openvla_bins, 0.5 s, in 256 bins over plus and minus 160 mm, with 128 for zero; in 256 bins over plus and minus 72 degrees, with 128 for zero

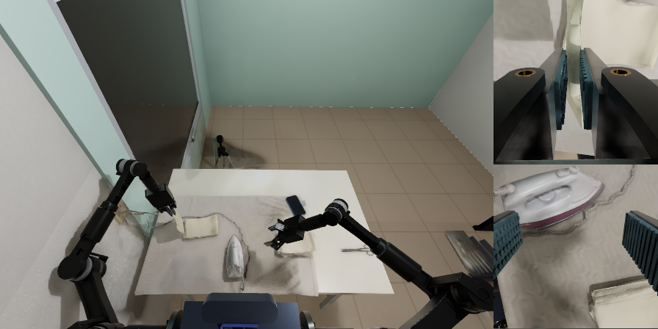R 101 330 1043, -56 42 72, 31 -70 65, 68. L -378 244 1158, 12 65 75, 94 -33 13, 8. Camera 1257, 0 -68 -73

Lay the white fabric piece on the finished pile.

128 128 128 128 128 128 209 183 151 178 133 143 124 0
